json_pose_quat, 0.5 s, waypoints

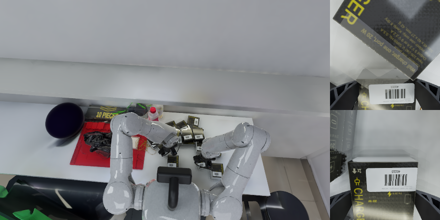R 302 -210 29, 0 0 -100, -22 98 0, 74. L 343 29 30, 0 0 -100, -64 77 0, 74. Camera -94 30 1226, 55 3 -84, 8 -100 1
{"right": {"position": [0.302, -0.210, 0.029], "rotation": [0.002, -0.109, 0.994, -0.001], "gripper": 0.074}, "left": {"position": [0.343, 0.029, 0.030], "rotation": [0.001, 0.339, -0.941, 0.000], "gripper": 0.074}}

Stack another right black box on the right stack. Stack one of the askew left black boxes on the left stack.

{"right": {"position": [0.302, -0.210, 0.079], "rotation": [-0.001, -0.109, 0.994, -0.004], "gripper": 0.032}, "left": {"position": [0.343, 0.031, 0.080], "rotation": [-0.001, 0.339, -0.941, 0.004], "gripper": 0.033}}
